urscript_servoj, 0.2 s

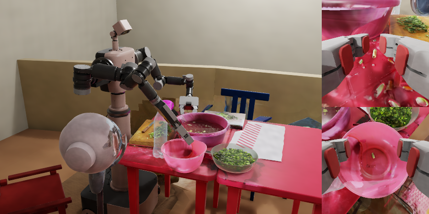R joints -7 100 -44 60 -22 -109 117, 596 -393 173, 45 38 -81, 65 -76 0, 106. L joints -111 -80 91 -68 -82 80 86, 468 141 39, 22 -93 -30, -97 -23 -1, 28. Camera 957 -1736 844, -32 88 -34, 94 35 0
servoj([-0.1174, 1.7523, -0.7701, 1.0508, -0.3812, -1.9055, 2.0358]) # right
rq_move(0) # right
servoj([-1.9412, -1.3984, 1.5871, -1.1946, -1.4273, 1.3979, 1.4999]) # left
rq_move(188) # left

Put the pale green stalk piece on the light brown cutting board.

servoj([-0.1202, 1.7471, -0.7685, 1.0486, -0.3785, -1.9045, 2.0323]) # right
rq_move(1) # right
servoj([-1.9470, -1.3995, 1.5969, -1.1960, -1.4174, 1.3959, 1.4911]) # left
rq_move(193) # left
